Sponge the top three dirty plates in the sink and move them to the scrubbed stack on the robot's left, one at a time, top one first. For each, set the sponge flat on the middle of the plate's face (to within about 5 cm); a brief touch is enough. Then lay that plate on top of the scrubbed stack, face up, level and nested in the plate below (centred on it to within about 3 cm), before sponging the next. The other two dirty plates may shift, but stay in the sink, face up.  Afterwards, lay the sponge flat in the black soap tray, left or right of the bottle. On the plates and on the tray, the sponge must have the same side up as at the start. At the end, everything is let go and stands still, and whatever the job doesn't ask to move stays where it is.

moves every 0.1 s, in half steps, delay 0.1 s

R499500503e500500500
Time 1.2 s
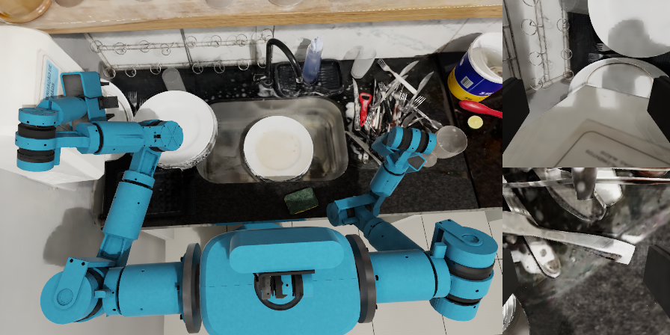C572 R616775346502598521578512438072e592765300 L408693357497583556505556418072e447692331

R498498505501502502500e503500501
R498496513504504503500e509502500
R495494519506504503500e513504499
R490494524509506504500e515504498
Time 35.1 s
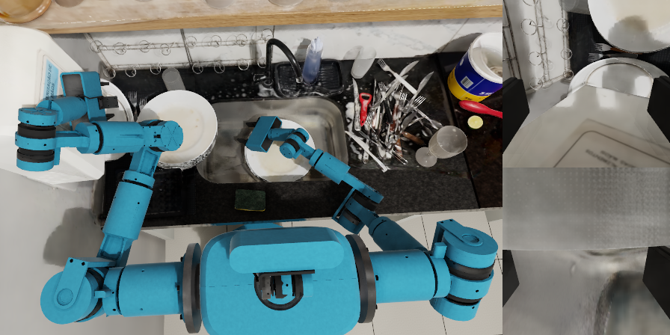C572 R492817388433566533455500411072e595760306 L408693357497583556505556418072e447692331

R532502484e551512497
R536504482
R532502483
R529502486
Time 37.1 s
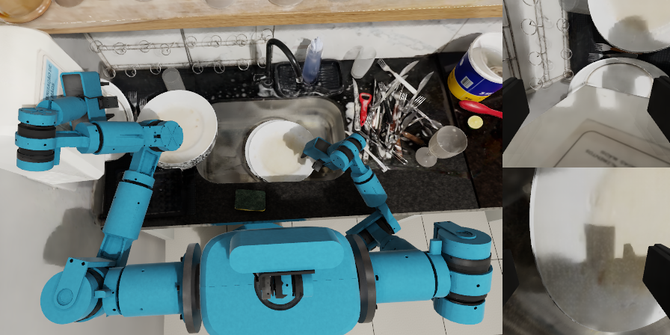C572 R559807354472595513414469542072e610773287 L408693357497583556505556418072e447692331

hold
hold
hold
hold
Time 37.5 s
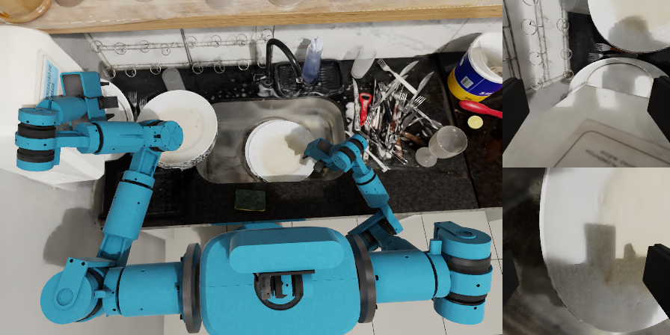C572 R560808354472595513415470543072e611773286 L408693357497583556505556418072e447692331

R497520499499500498494
R495542498498500496494
R491552500
R489552504
R490542503
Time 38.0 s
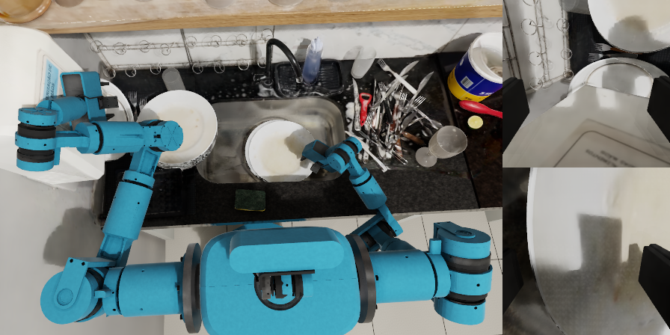C572 R559817355474596513415471543067e611774284 L408693357497583556505556418072e447692331

R494530501
R497514499
R500504500
hold
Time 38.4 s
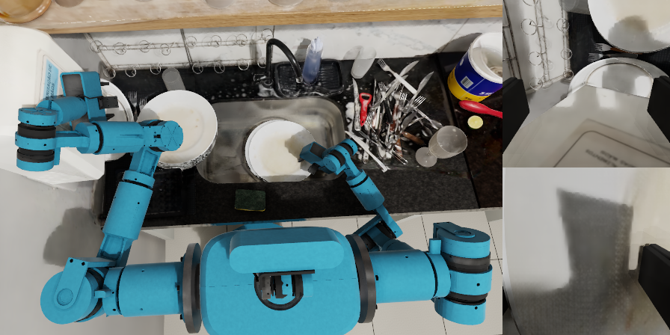C572 R558821355474596512415471543066e611774283 L408693357497583556505556418072e447692331

hold
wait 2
R500498500500500500460
R500494500500500500460
R500488500501500502460
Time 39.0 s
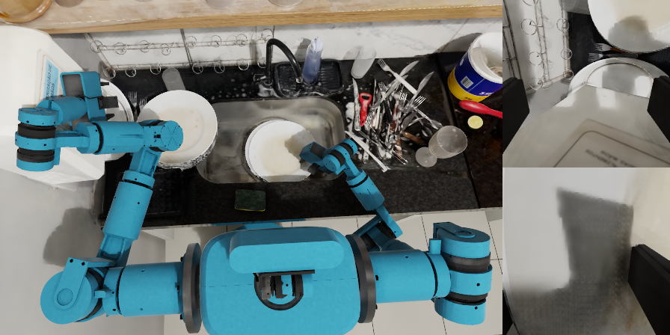C572 R558821355474596513415471543050e611774283 L408693357497583556505556418072e447692331

R500484500502500504460
R500468500505500509460
R500454500508500514461
R500434500512500525466
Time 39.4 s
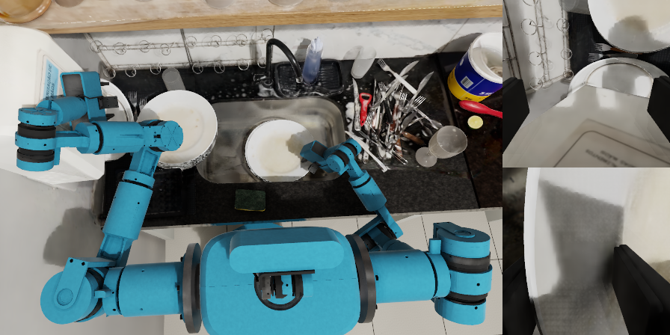C572 R557815355469594516416465542032e612775282 L408693357497583556505556418072e447692331

R498416501517502534471
R501408502520502537477
R500406500520500539484
R500410500520500541489
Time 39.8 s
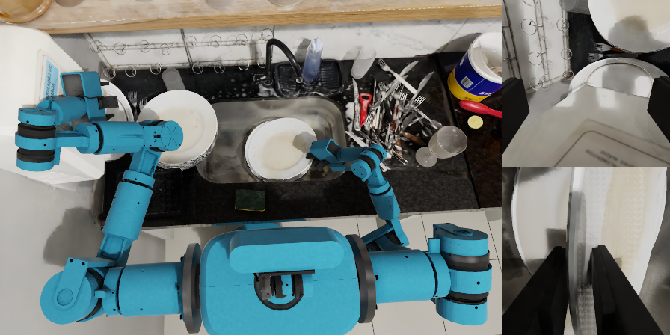C572 R556797355446580526428440536010e617777275 L408693357497583556505556418072e447692331

R498414501520500541493
R493418504521502543500
R489420506522502545500
R487432505520500541500
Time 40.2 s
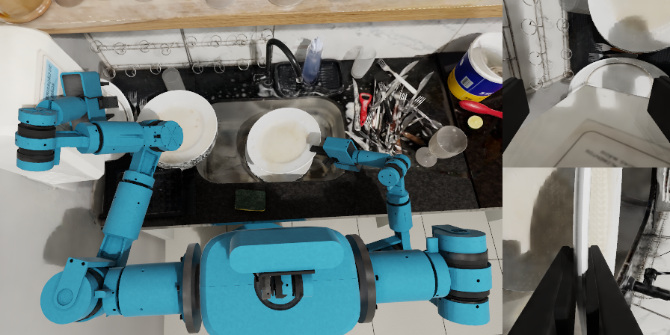C572 R555779356425554537452416524005e620779266 L408693357497583556505556418072e447692331

R486442508517500539496
R488458507510500526496
R491476505506502515496
R495488503504500507496
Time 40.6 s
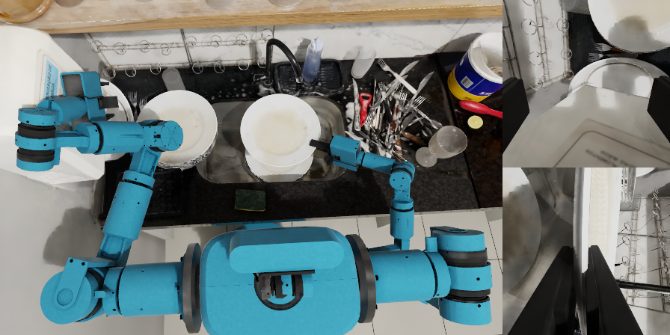C572 R552768357415531542472405515005e618780259 L408693357497583556505556418072e447692331

R497496499
hold
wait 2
R483478502
R465458503
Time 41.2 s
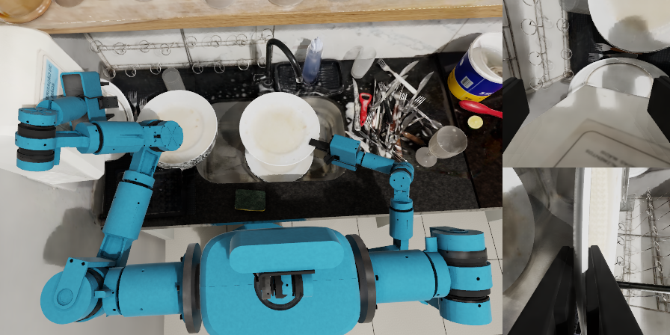C572 R552767358414529542474404514005e616780260 L408693357497583556505556418072e447692331

R435432506
R414416509
R391426510503494501496
R379444512503490501496e455480568
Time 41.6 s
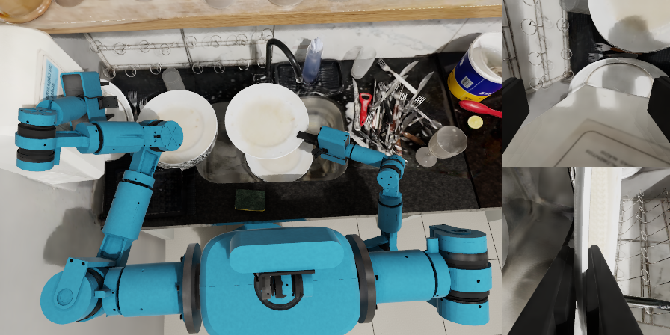C572 R537753359414530542474404514005e607778269 L408693357497583556505556418072e447692331

R370470512500486500496e466478562
R367490512502484499496
R365496513500486500496
R364496511500486500496e465470556
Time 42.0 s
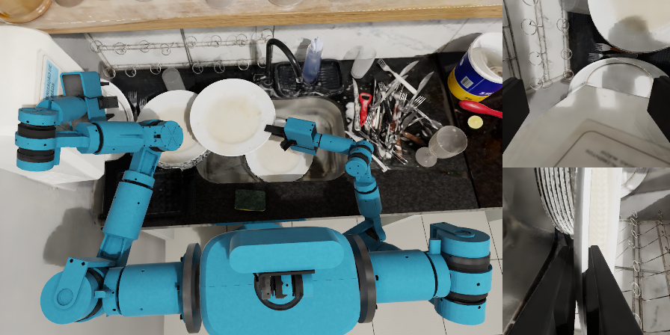C572 R510749362411530534473404512005e597774281 L408693357497583556505556418072e447692331

R364496511501484502496e477466565
R370500512502484499496
R372498511499486498496
R373496511500486500496e456448565
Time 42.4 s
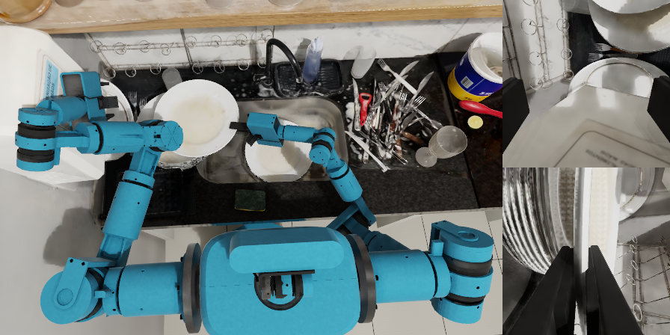C572 R481749364407530523472405508005e588767293 L408693357497583556505556418072e447692331

R404512507499490494496e479454562
R439532509498494485496
R466530505499498487496
R482524501499500489496e508480532
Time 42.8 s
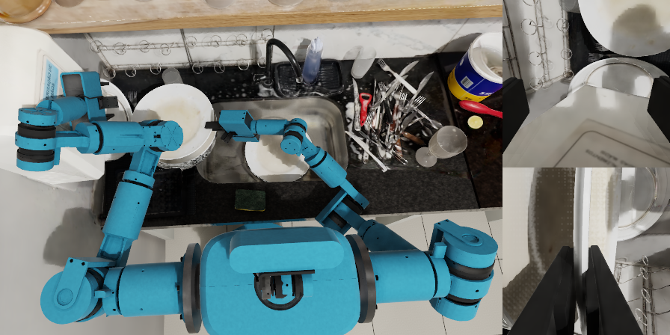C572 R464753366408536517465407507005e581758303 L408693357497583556505556418072e447692331

R493514499499500494496e517486527
R499504503
hold
hold
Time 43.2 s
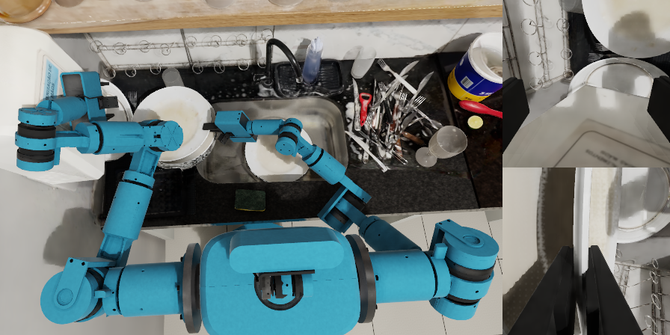C572 R462756366410539517462408508005e583756307 L408693357497583556505556418072e447692331

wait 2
R503498501498500496514
R504498500499500494513
R514502497499500489507e530482534
R525510495497500486500e542478543
R543508499499500482500
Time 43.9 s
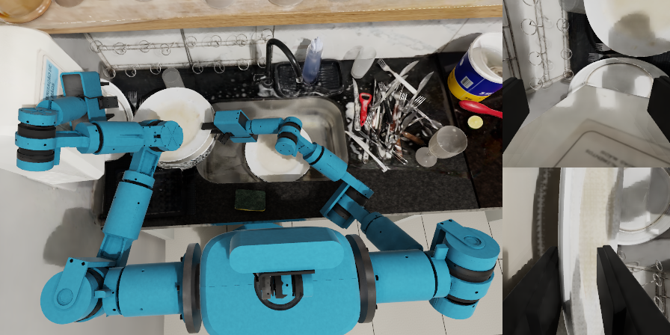C572 R463755365412544516457410509017e585753310 L408693357497583556505556418072e447692331

R549502494497500481500
R542498493498500485500
R537498496499500487500e536474537
R520500498498500492500e530478529
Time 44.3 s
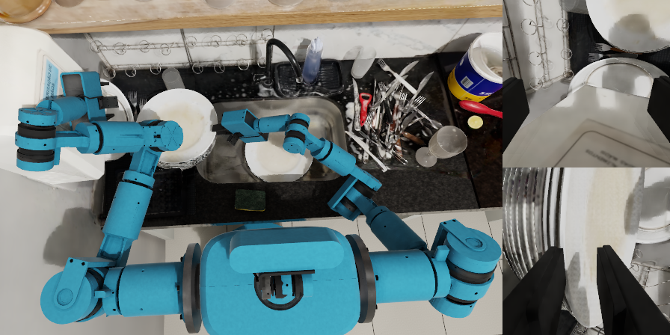C572 R472755363418555515447416511017e590751316 L408693357497583556505556418072e447692331

R510502506
hold
hold
hold
R522498495500498500540
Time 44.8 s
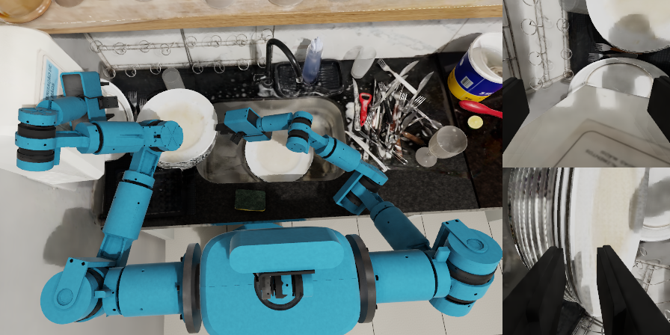C572 R474755364419556515445417511017e595748319 L408693357497583556505556418072e447692331

R546494488502498499540
R566498470513486495540
R577502449524472489527
R564514433538456481511e570486519
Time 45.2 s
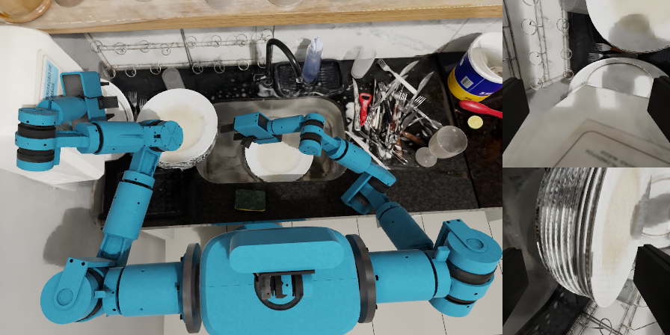C572 R484754358419558512442419500066e602749320 L408693357497583556505556418072e447692331

R543522421551442476500
R536524421554436475500
R533524420554436475500
R533524420557436475500e504480516
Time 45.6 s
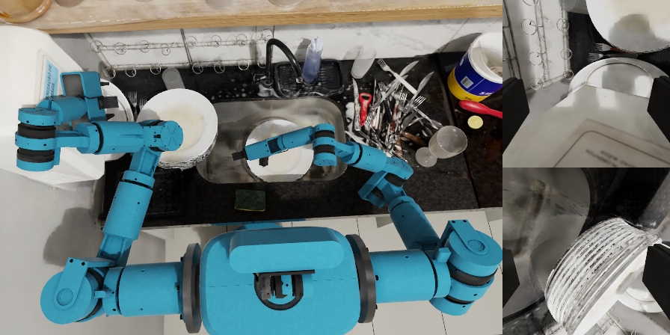C572 R494759341427568502442439446071e612745324 L408693357497583556505556418072e447692331

R535524419556434474500e491486509
R532522416553438475500
R530522417552438478500
R534544424540452482500
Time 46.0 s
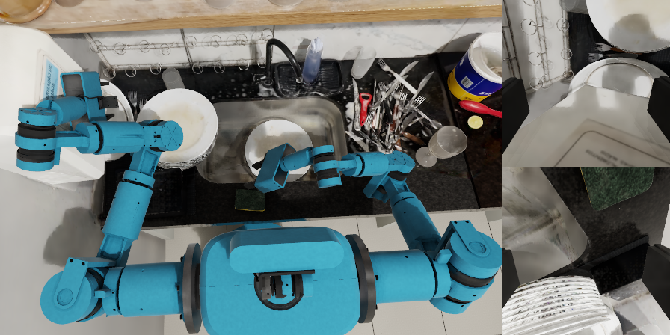C572 R501765323441581501471480406071e612742327 L408693357497583556505556418072e447692331

R533562432529468486500e493552458
R525556450514484492500e496566447
R510540465
R505522488
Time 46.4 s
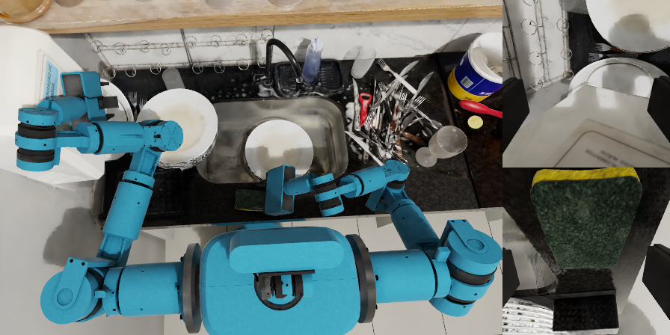C572 R507775311447585505491500400071e611747322 L408693357497583556505556418072e447692331

R503508496
hold
hold
R496506500
R491512500
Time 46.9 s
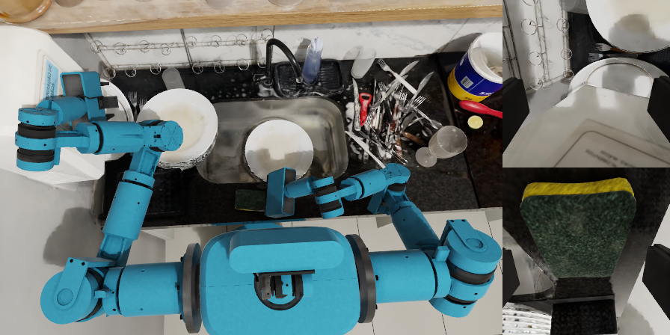C572 R507777310447585505491499400071e612749320 L408693357497583556505556418072e447692331

R489516501
R489516501e488520479
R489514501e486522478
R490514499
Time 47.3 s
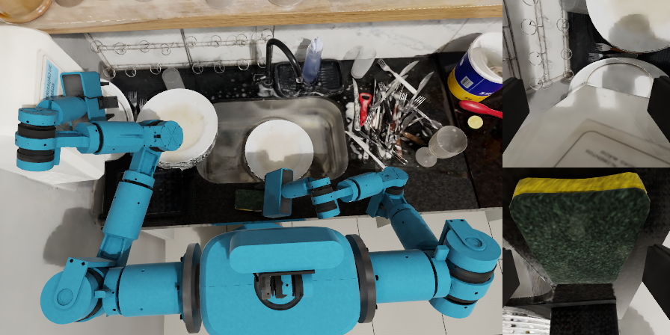C572 R505780310447585505491500400071e611752318 L408693357497583556505556418072e447692331

R493516499
R494518501
R496514500e493520479
R496514500e491522475
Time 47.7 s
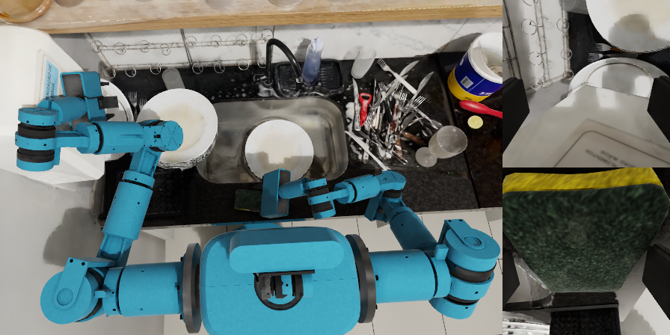C572 R504784311447585505491500400071e610754315 L408693357497583556505556418072e447692331

R492516498
R495518498
R497510499
hold
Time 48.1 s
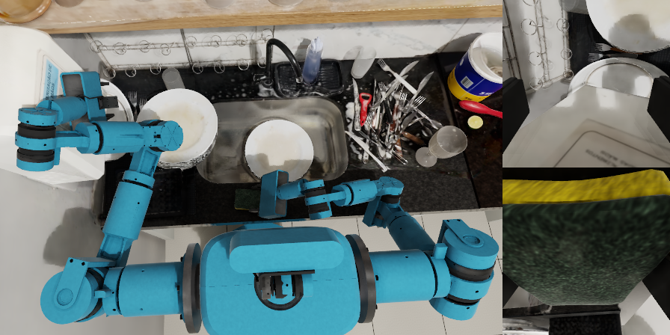C572 R503786311447585505490499400071e609757312 L408693357497583556505556418072e447692331

hold
hold
R500500500500500500495
R500500500500500500495
R506478511500500500494
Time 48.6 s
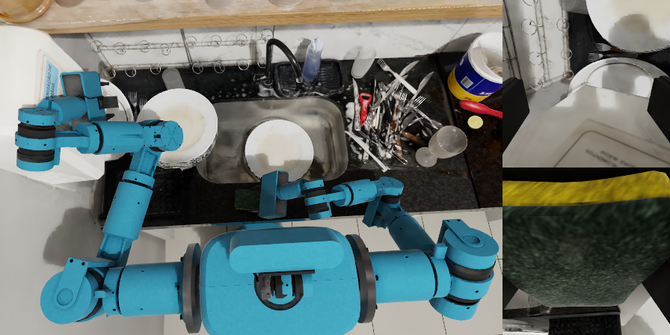C572 R503786311447585505490499400068e609756312 L408693357497583556505556418072e447692331

R511458519500500500494
R522452547500500500494e503484519
R531458569500500500494e518482520
R543480590500502500494
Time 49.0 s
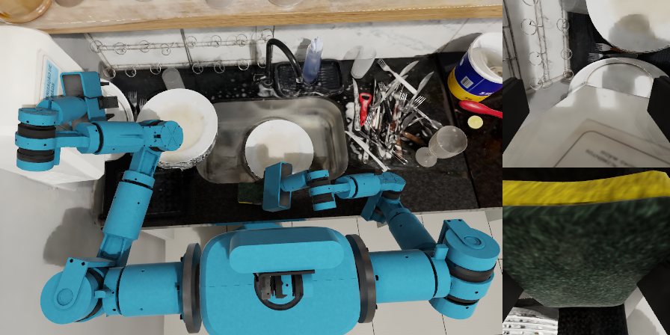C572 R507778319447585504491499400061e612753316 L408693357497583556505556418072e447692331

R554500610500502500494
R559508616500504500495
R559510616500504500495e550484509
R555530609500504500507e541494500
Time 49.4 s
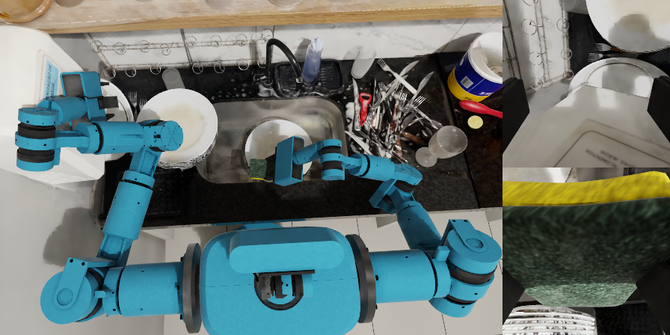C572 R517779339447585504491499400061e621749320 L408693357497583556505556418072e447692331

R551548600
R544576581
R536596565
R529612548
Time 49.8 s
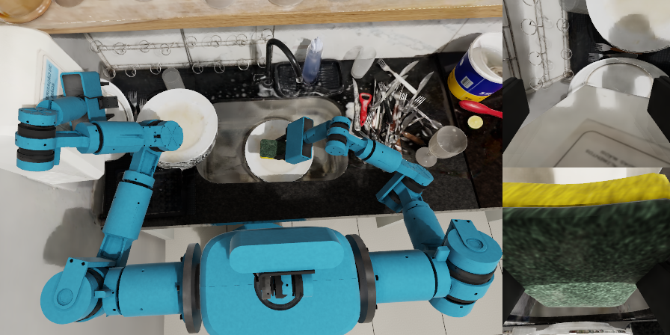C572 R526791360447584506489500401061e628749319 L408693357497583556505556418072e447692331

R524618539
R518608529
R515598524
R507566512
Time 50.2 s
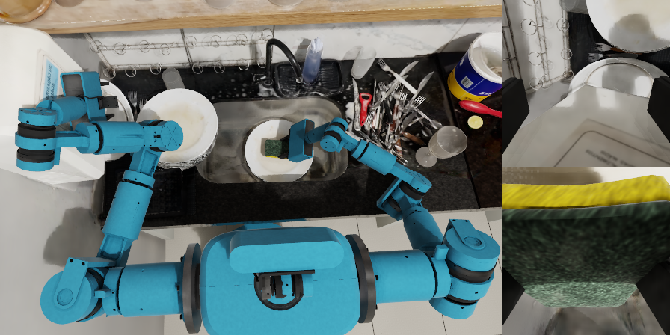C572 R531814368447585506489500401061e628753314 L408693357497583556505556418072e447692331

R501540502e487516484
R497518499e491512489
R499506498
hold
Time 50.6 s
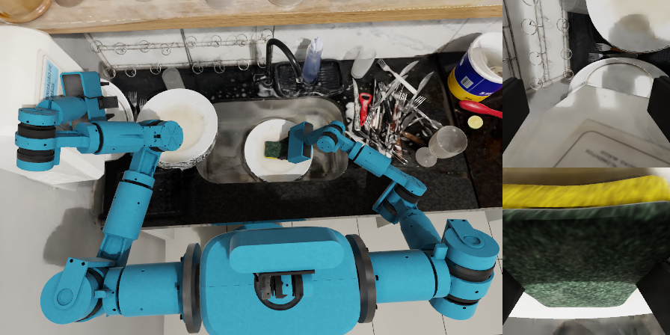C572 R531821370446584506488500401061e626755313 L408693357497583556505556418072e447692331

hold
R496478493
R494454485
R487420477
R486396474
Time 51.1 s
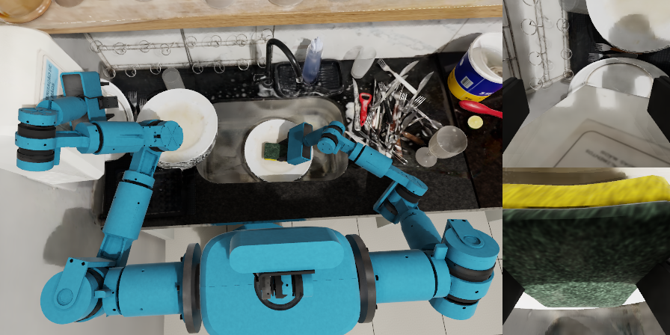C572 R530815366447585505489499401061e626754313 L408693357497583556505556418072e447692331

R484382470
R482380467
R473392451
R464402435
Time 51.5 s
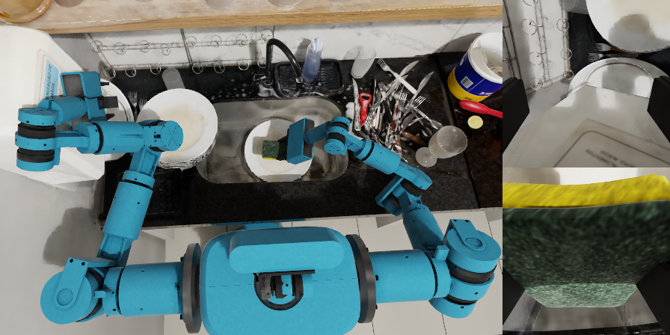C572 R527792358447585505488499401061e627751317 L408693357497583556505556418072e447692331

R453432414e458510498
R447458399e448524485
R442478386
R442488386501496502500
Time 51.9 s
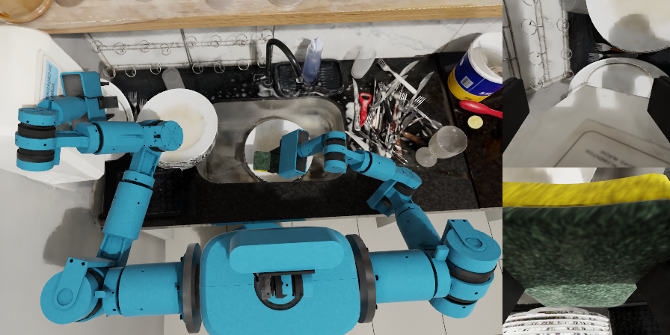C572 R516778337447585506488499401061e618753316 L408693357497583556505556418072e447692331

R444496387
R445500389500496500500
R456522412e446540448
R467544436e468544438
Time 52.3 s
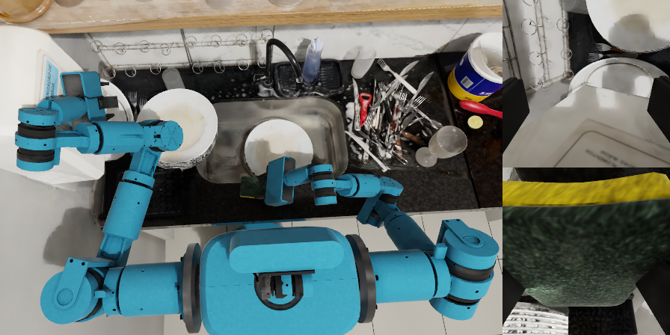C572 R506778317447585505490500400061e608758311 L408693357497583556505556418072e447692331

R483544461
R494536485
R499520498
R502506499
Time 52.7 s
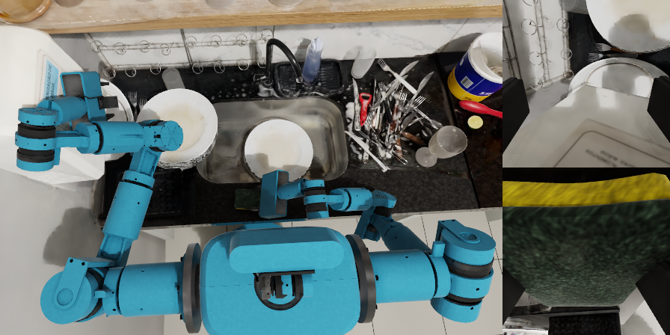C572 R503786311447585505491500400061e605763303 L408693357497583556505556418072e447692331

hold
hold
R500500500500500500514
R500500500500500500511
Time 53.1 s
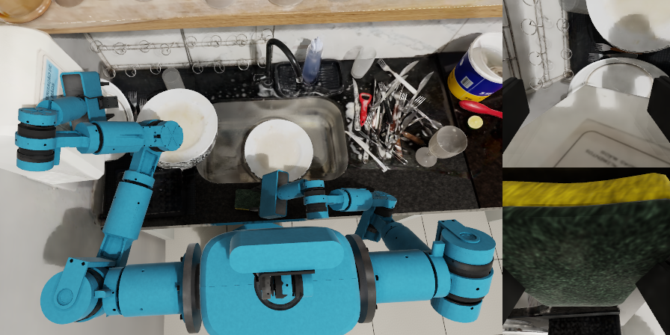C572 R503786311447585505491500400064e605764303 L408693357497583556505556418072e447692331

R506476499500500500505
R513454499
R515444515502502504500
R514446526501506506500e491492509
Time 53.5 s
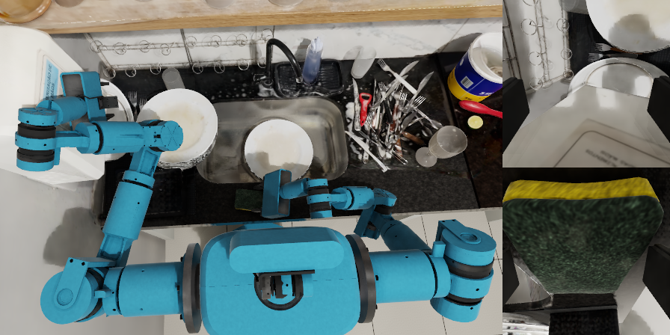C572 R505781311447585505491500400072e605762304 L408693357497583556505556418072e447692331

R513468568503514510500e511504496
R510490604504522516500
R514500625505528518500
R515502635506528519500
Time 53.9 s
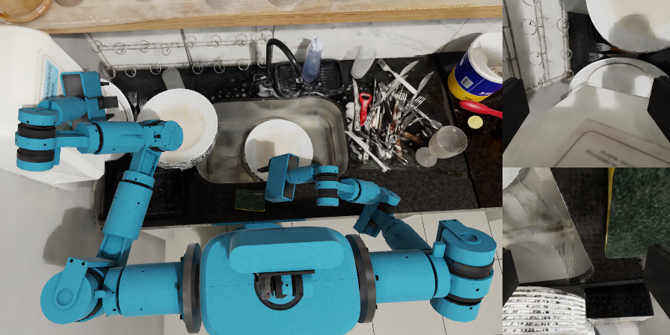C572 R507774331439578516476501403072e609763304 L408693357497583556505556418072e447692331

R515508635506528519500
R517514634505528518500e514514481
R515544622502520512500e507514480
R513570610500514509500
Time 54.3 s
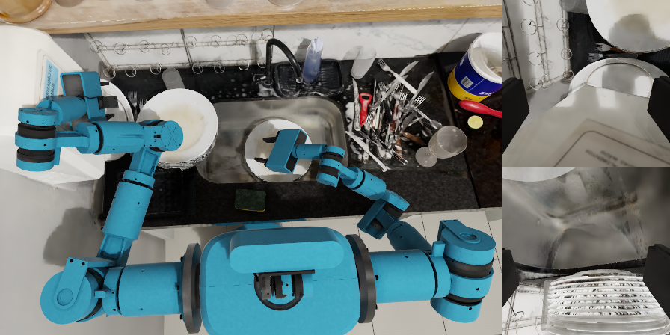C572 R510777357434569530460501409072e615764302 L408693357497583556505556418072e447692331

R511590590500508504500
R510604577
R507580551
R506552531
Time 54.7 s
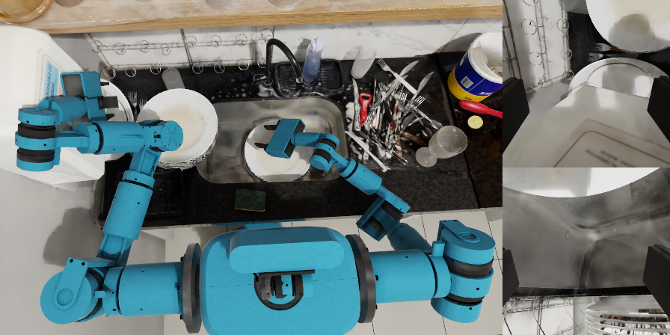C572 R511795375433567533455499411072e616765301 L408693357497583556505556418072e447692331

R502524515
R502506504
hold
hold
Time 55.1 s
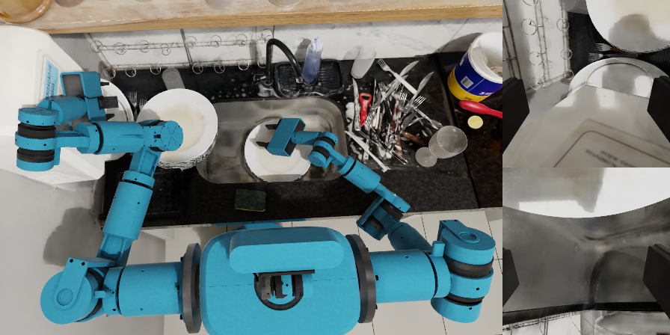C572 R512801378434567533455499411072e614765302 L408693357497583556505556418072e447692331

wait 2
R482514510
R467528518
R443550529
R425566537
R424564535
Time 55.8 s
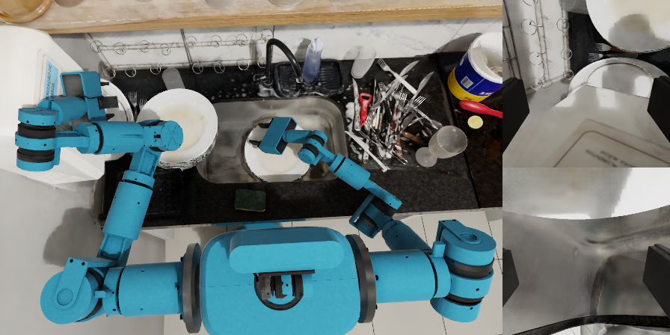C572 R501811384433567534455500411072e605762304 L408693357497583556505556418072e447692331

R433558532
R454542523
R468528513
R499514498
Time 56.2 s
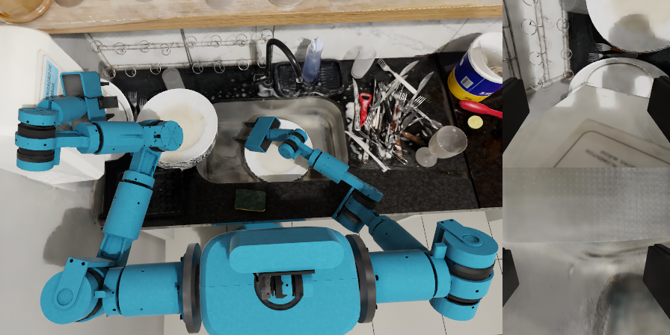C572 R491820389433567533455499411072e593758308 L408693357497583556505556418072e447692331

R526502486e543510499
R540502482e560516497
R544504480
R538502481
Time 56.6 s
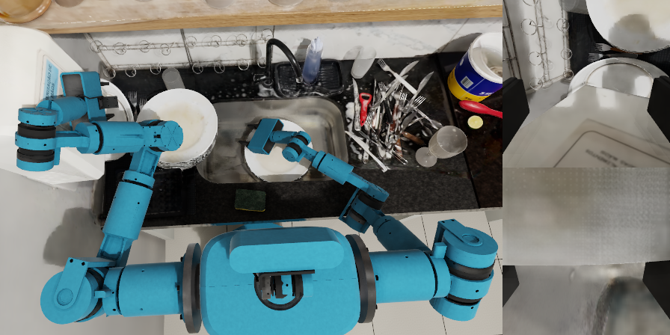C572 R495820386433566533455500411072e598759307 L408693357497583556505556418072e447692331

R534504483
R522478490
R510450497497502499500
R530446488486520499500
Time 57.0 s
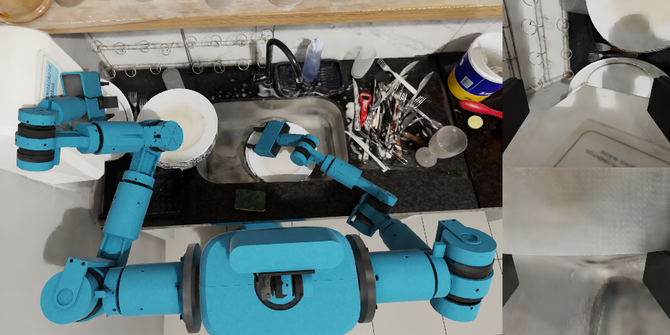C572 R501817383434567533455499411072e605762304 L408693357497583556505556418072e447692331

R553452475473536497500
R580468458456556495500
R598472450444572494500
R605478446443576492500
